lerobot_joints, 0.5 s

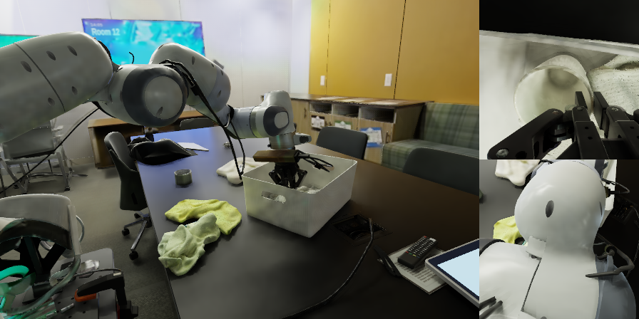R joints 20 68 2 -50 -11 121 -6, 761 265 113, 9 -10 -99, -52 84 -13, 15. Camera 269 -441 505, 38 88 -29, 91 -41 -5
{"j1.pos": 20.0, "j2.pos": 67.6, "j3.pos": 2.2, "j4.pos": -49.5, "j5.pos": -11.1, "j6.pos": 120.9, "j7.pos": -6.2, "grip.pos": 17}

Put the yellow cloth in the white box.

{"j1.pos": 19.4, "j2.pos": 69.3, "j3.pos": 2.6, "j4.pos": -46.8, "j5.pos": -10.6, "j6.pos": 120.3, "j7.pos": -7.6, "grip.pos": 34}
